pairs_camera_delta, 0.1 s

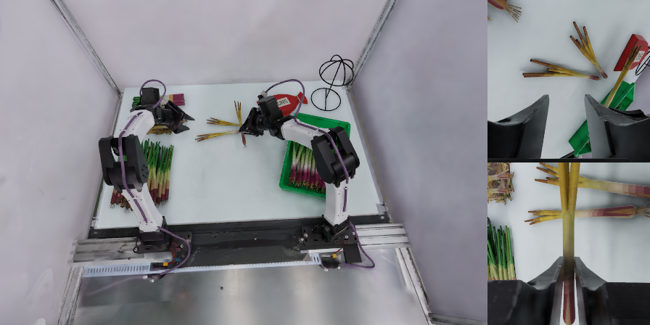R -3 -138 1051, -59 -16 79, 76 23 61, 12. L -231 -166 1045, 39 -12 91, 53 -78 -33, 42. Camera 963, -1 -45 -89

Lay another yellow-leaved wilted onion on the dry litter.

R: position x=-26 y=-1 z=-30 rotation rx=+2.0 ry=-12.6 rz=+13.1 grip=-2 | L: position x=+50 y=-9 z=-31 rotation rx=+8.7 ry=+13.1 rz=+9.4
